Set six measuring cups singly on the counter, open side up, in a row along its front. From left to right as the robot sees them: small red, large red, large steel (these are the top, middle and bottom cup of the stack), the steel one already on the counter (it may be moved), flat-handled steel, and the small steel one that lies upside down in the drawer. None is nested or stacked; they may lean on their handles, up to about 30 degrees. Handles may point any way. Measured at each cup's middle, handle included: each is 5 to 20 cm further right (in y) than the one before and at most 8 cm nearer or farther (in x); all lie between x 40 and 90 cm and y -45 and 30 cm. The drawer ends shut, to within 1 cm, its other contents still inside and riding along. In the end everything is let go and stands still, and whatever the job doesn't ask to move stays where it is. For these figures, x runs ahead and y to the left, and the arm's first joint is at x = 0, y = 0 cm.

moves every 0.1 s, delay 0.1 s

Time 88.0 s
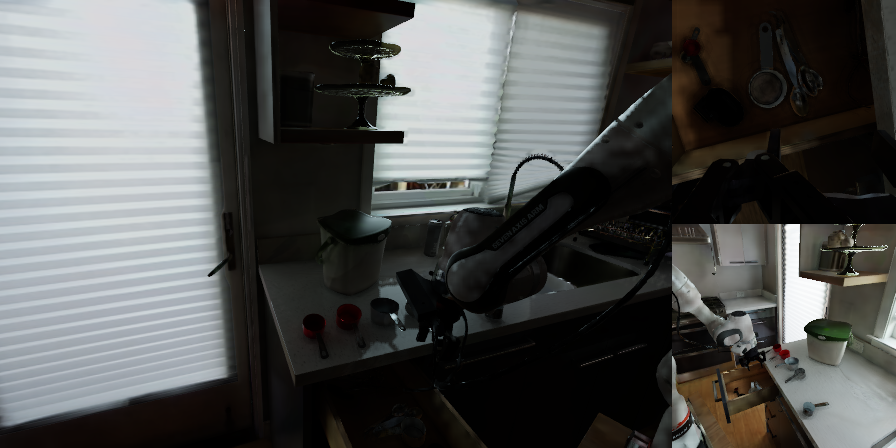C517 R552624404487599510484488598069e621488332

R466585478488498489500
R478580487488501494500
R485572491490502497500
R490558492492502498500
R493545491494501498500
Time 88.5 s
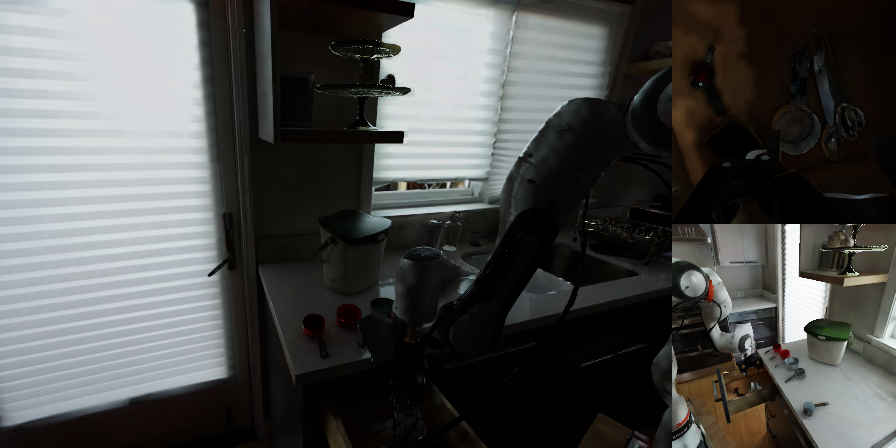C517 R541647398498600504479496598069e609494361

R496530490496501498500
R499519492497500497500e484510508
R502512493498500497500e488505501
R504509493498500497500
R505509492497500497500
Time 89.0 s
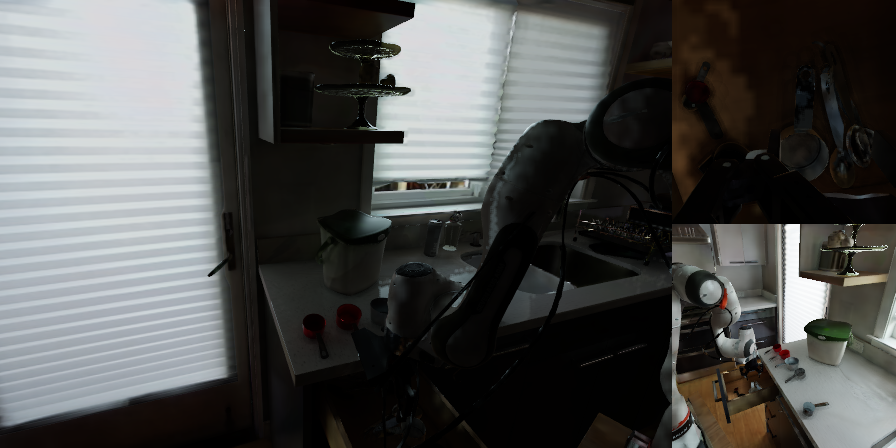C517 R538654398498600502479498598069e604499369

R506509493497500497500
R506508493497500497500
R506507495498499497500
R505504496
R504502499
